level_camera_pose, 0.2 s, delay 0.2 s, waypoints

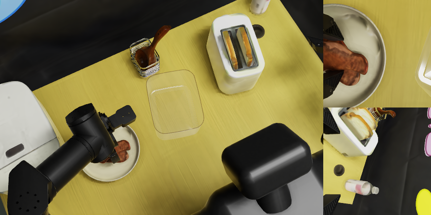R 447 1095 613, -63 58 51, 63 1 78, 108. L -169 1332 298, 0 100 0, 50 0 -87, 61. Camera 1360, 0 95 31, 100 0 0
R612774403437558551563501578108 L458833325500600500550500413061

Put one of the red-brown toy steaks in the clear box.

L458833325500600500551500414042
